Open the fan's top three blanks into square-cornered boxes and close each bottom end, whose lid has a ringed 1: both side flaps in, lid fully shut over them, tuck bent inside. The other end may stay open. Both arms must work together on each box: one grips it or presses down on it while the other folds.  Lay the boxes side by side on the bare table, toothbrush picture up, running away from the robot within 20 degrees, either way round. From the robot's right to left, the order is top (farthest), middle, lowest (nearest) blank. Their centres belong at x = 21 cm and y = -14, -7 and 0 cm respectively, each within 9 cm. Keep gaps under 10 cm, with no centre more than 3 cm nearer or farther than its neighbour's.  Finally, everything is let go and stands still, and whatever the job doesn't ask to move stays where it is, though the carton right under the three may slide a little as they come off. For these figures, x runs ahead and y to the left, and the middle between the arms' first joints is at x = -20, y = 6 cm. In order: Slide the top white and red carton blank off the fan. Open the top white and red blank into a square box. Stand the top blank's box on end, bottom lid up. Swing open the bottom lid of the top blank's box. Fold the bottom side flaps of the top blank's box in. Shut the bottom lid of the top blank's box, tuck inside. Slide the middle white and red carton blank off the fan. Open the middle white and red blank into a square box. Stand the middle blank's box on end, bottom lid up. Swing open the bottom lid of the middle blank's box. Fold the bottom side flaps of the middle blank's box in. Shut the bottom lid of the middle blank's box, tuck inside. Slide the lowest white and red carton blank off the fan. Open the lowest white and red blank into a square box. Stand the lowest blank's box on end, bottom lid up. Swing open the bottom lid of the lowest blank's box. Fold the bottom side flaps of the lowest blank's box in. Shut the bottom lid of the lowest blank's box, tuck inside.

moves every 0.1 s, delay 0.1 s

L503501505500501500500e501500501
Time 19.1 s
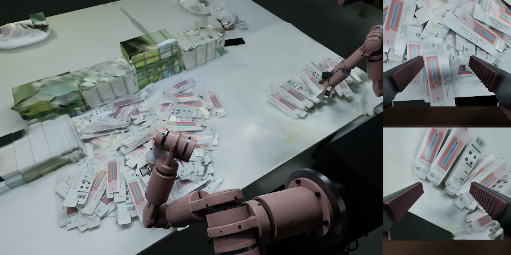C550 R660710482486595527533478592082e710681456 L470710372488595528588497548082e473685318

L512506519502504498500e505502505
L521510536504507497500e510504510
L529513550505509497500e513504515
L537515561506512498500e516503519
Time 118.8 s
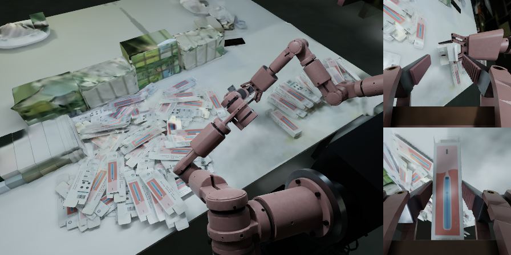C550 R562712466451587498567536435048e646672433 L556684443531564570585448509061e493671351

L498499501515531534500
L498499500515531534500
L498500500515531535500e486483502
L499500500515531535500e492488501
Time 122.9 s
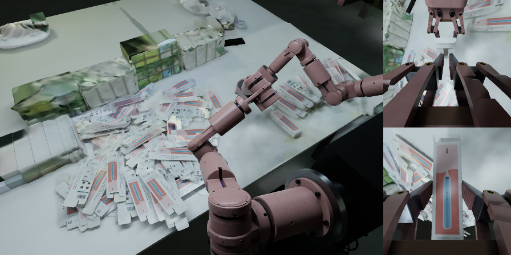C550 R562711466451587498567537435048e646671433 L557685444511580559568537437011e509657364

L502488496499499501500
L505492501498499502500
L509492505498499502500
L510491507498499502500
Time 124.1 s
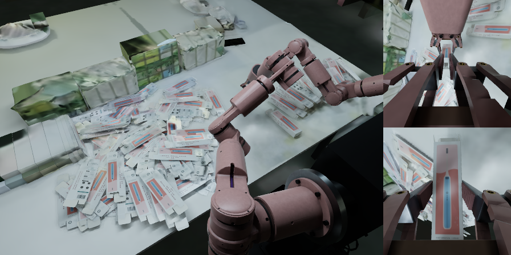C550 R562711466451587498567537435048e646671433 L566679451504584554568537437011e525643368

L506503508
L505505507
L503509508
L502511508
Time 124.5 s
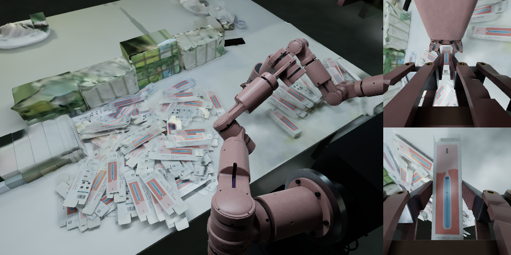C550 R562711466451587498567537435048e646671433 L568681455504585553568537437011e527641368

L502511508
L502507505
L498506501
L495509499
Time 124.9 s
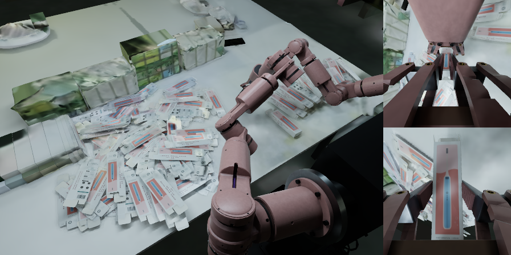C550 R562711466451587498567537435048e646671433 L569685457504584553568537437011e528642368

L494504494
L493497490
L494495490
L496497494
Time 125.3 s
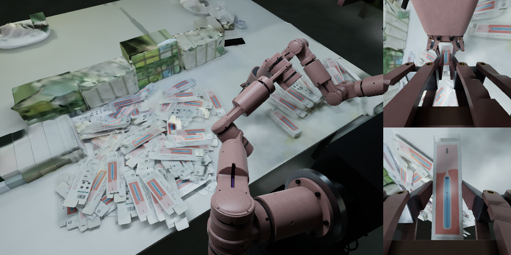C550 R562711466451587498567537435048e646671433 L566684454504584553568537437011e525645368

L495499494501500499500
L492501491502501498500
L494502494
L494504495504502496500
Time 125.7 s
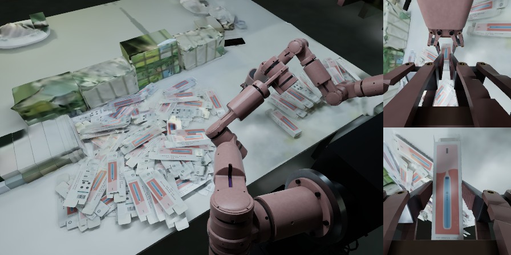C550 R562711466451587498567537435048e646671433 L563684451507582556568537437011e518653366

L492505494507503493500
L490511495507503492500
L492513497508505492500
L494514499508505492500
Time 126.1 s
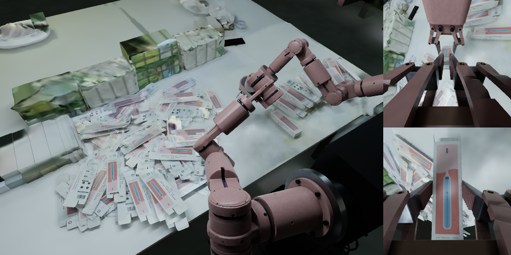C550 R562711466451587498567537435048e646671433 L561686450519574564568537437011e510663361

L497511501507504492500
L498511503503501496500
L499510504
L501507504
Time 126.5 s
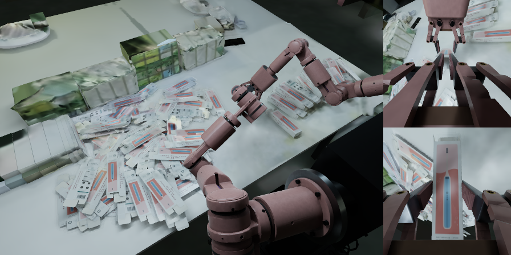C550 R562712467451587499567537435048e646672433 L560691451525568568569537438011e504672355

L501505504
L499498498499500501514
L498492493499500502514
L499489492499499501509
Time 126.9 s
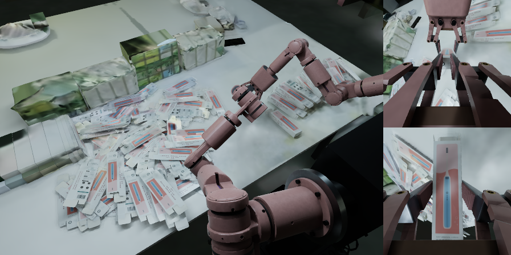C550 R562711466451587498567536435048e646672433 L559690450524570568568537437022e504671356

L499490491
L499493495499500501500
L499493496499500501527
L499489494499499501527
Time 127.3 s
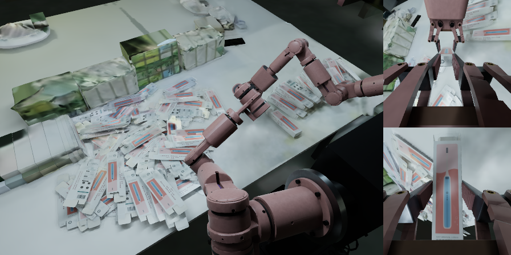C550 R562711466451587498567536435048e646671433 L559687447522571566568537437033e505669357

L499488493499499501517
L500488493
L500488493
L499488493499499501500
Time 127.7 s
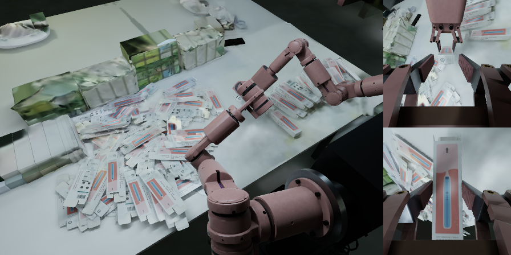C550 R562711466451587498567536435048e646671433 L559682444521572566568537437049e505666359

L499491495
L500496498
hold
hold
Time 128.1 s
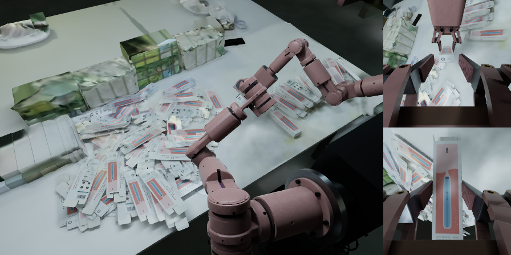C550 R562711466451587498567536435048e647672433 L558680443520573566568538437049e506664360

hold
R502501501502499499490e501502500
R507503502507496497490e505504501
R514506502512492495490e509508503
R519508502517488493490e514512504
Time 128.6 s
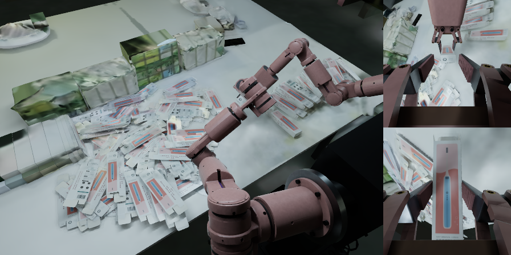C550 R564712466454589504573540444048e649673434 L558680443520573566568538437049e506664360

R524511500520484491490e518514505
R528513496522480489490e521515506
R531516491523478488490e524516507
R533517485523476487490e527516507
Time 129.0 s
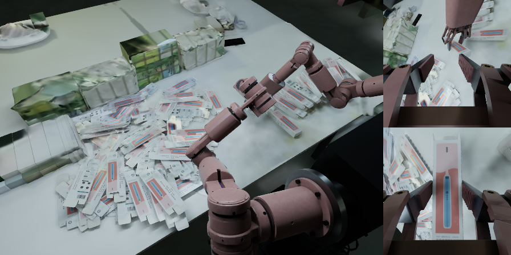C550 R576717464464591522590540482048e657679436 L558680443520573566568538437049e506664360

R535520479522474486490e527514507
R536520477519474487490e528513507
R537521476516475487490e526511507
R535520476513478488490e523508506
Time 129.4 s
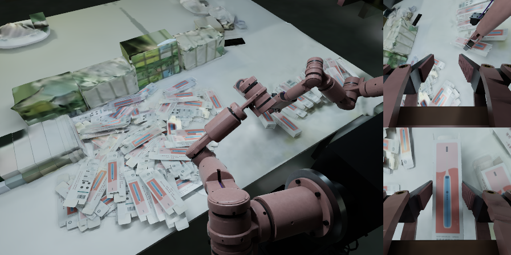C550 R592726454471589536594519529048e668684439 L558680443520573566568538437049e506664360

R531517478510481490490e520506504
R524512483507485492490e515504503
R515508491504492495490e508502502
R505503496501497499490e504501501
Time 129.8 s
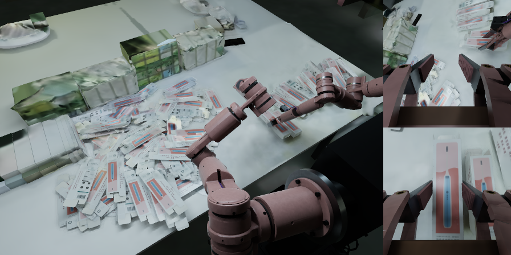C550 R602731447474588540587503550048e675687440 L558680443520573566568538437049e506664360

hold
hold
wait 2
R501503500 L496503497499498499494
R501506500 L492506494499497498494
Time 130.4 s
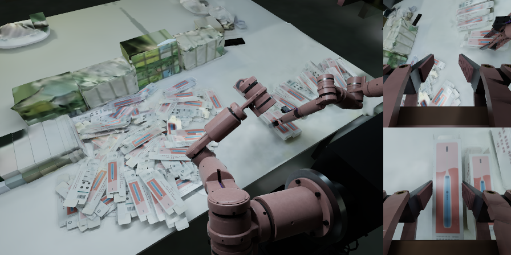C550 R603732447473588540586503551048e676687440 L558680442520573565569537438048e505665360

R501507500 L490507494499496498500
R500507500500501499490 L489508494498496498500
R501507500 L490508493499496498500
R500506499 L490507494499496498500
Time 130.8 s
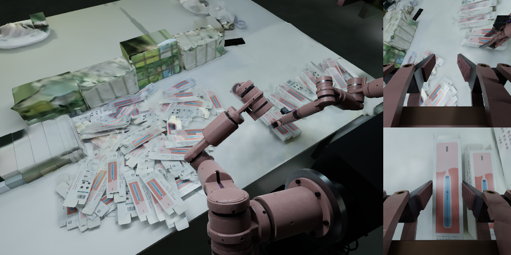C550 R603735447474588541587502550048e677688440 L554683440518573566575533442044e504668358

R500505499 L491508495498496498492
R500504500 L490509495499496498492
R500503500 L490509495499496498495
R501503500 L490510496498496498500
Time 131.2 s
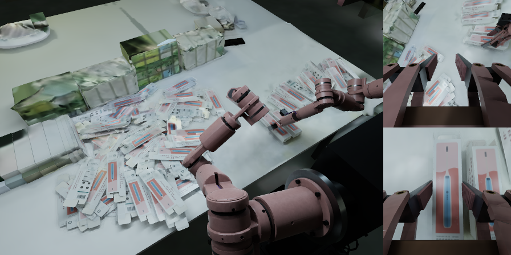C550 R603737447474588541587502550048e677689439 L550686437517574565579530446037e503672355

R500504500 L490509496499496498500
R500504500 L490509495499496498500
L495506497
L495506498499498499493
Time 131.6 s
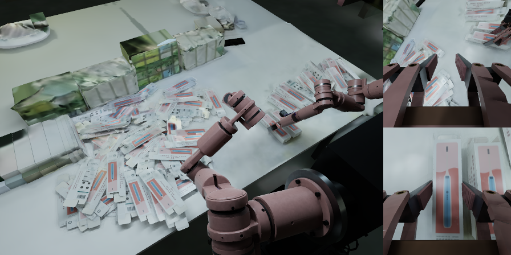C550 R603738447474588540587503550048e678689439 L546690436516575565582527449037e501675352

R500501500 L491508497499496499493
L490510496498496498495
R500501500 L491510497498496498500
R500502500 L490510497499496498500
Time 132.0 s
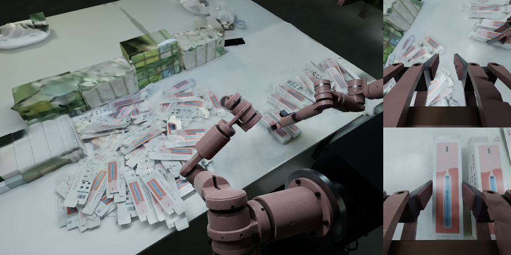C550 R603738447474588540587503550048e678689439 L542693434514576564586523454030e501677350

L491510496499496498500
L494507497
R500501500499500500514 L494507498499498499492
R500501500499500500511 L491509498499497498492
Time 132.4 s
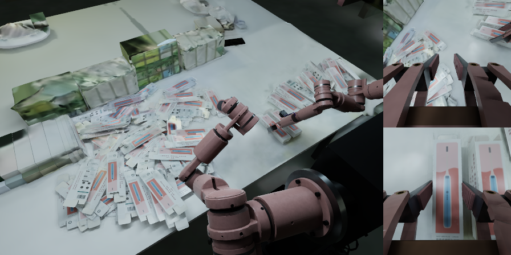C550 R603739447474588540587503550050e678689439 L539697433512576563588521458027e500680348

R500500500500500500508 L491510497499496498495
L491511497498496498500
L491510497498496498500
L490510497499496499500
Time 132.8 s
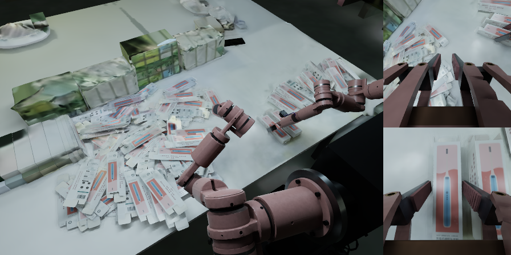C550 R603739447474588540587503550058e678689439 L534701432511577562591517463023e499683345

L494507498
L494507498499497499492
L492510498499496498492
L492511497499496498495
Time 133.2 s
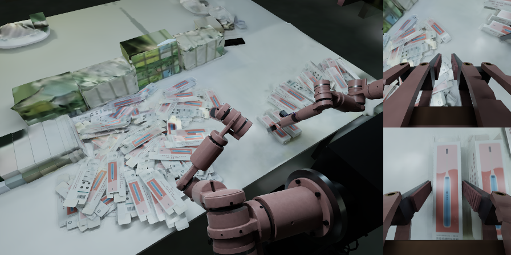C550 R603739447474588540587503550058e678689439 L532705431509578562593515467015e498685342

L491511497498496498500
L491511497498496498500
L491511497499496498500
L495507498
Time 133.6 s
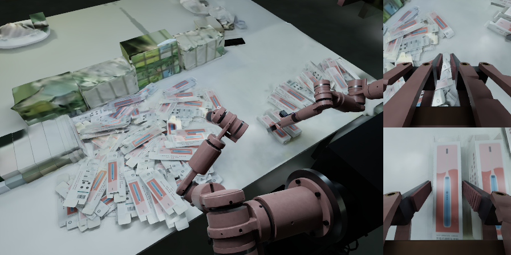C550 R603739447474588540587503550058e678689439 L528709430508579561596511473015e498687339

R500495500 L495507499499497499494
R500491500 L493510499499496498494
R499490501 L492512498498496498500
R499490501 L492512497498496498500
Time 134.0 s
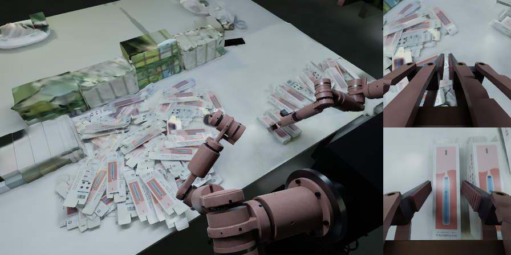C550 R603736447475588540587502550058e677688439 L525713430507580560597509477008e497689337

R500489500 L492511498499496498500
R500490500 L493511498499496498500
R499490500 L495512498498496498493
R499490500 L495512498498496498493
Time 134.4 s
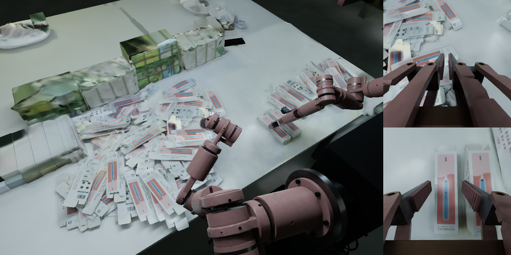C550 R603732447475588540587502550058e675687441 L522718429506581559598505483002e498691334

R499490500 L496511499499496498500
R499491500 L496510499499496498500
R499492500 L497509499499497499500
R500493500 L497508499499497499500
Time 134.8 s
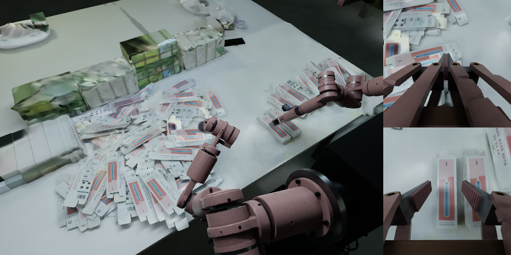C550 R603728447475588540587502550058e673685441 L520722429504581558599503489000e498693332

R500494500 L498507499499497499500
R499495500 L498505499
R499495500500500500488 L499503499
R500495500500500500488 L500501500
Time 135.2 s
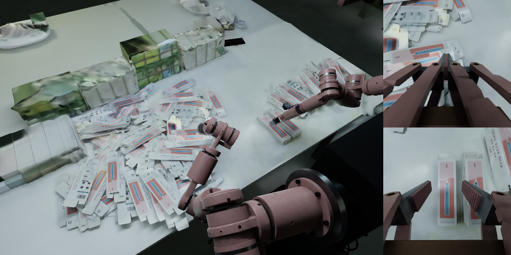C550 R603726447475588540587502550055e672684442 L520724428504582557600501492000e499693332

R500495500500500500491
R500495500
R500495500
R499496500
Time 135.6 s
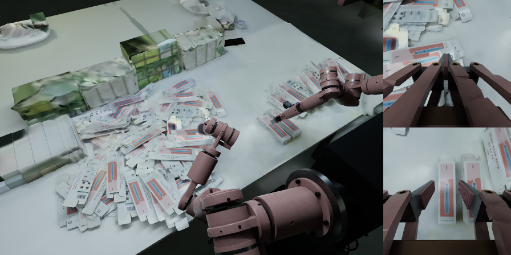C550 R603724447475588540587502550046e671683442 L520724428503582557600502492000e499693331

R499497500
R500497500
R500497500
R500497500
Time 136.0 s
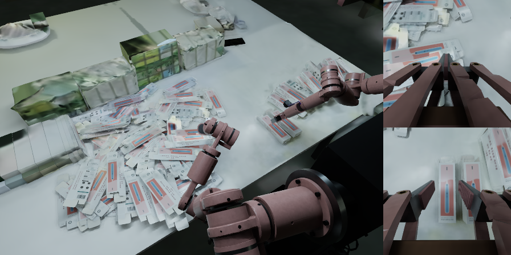C550 R603723447475588540587502550046e670683442 L520724428503582557600502492000e499693331

R500497500
R500498500
R500498500
R500497500
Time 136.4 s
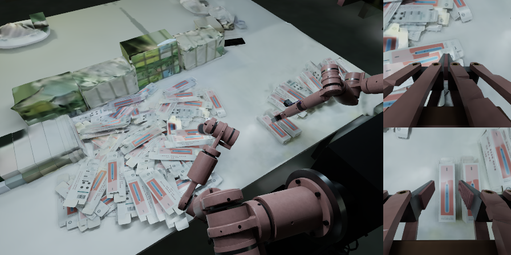C550 R603722447475588540587502550046e670682443 L520724428503582557600502492000e499693331

R499497500
R499498500
R500498500
R500497500
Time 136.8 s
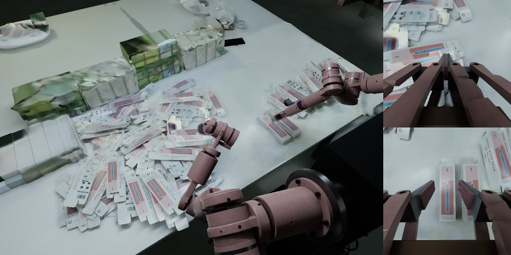C550 R603721447475588540587502550046e669682443 L520724428503582557600502492000e499693331

R500497500
hold
hold
hold
